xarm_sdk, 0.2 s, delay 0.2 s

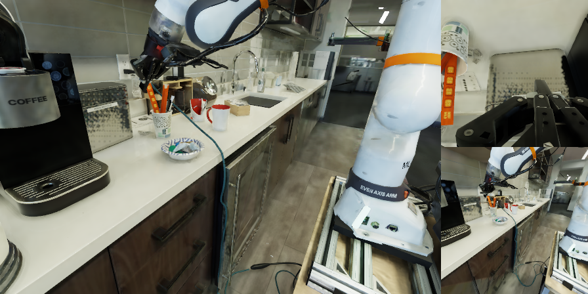R 645 201 245, 55 4 -83, -3 100 4, 0. Camera 86 637 351, 48 -77 -41, -84 -55 5
arm.set_servo_cartesian([645.0, 201.2, 245.3, 177.6, 33.4, -179.9])
arm.set_gripper_position(1)

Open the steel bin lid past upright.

arm.set_servo_cartesian([753.8, 214.4, 220.0, 179.6, 46.1, -172.6])
arm.set_gripper_position(2)
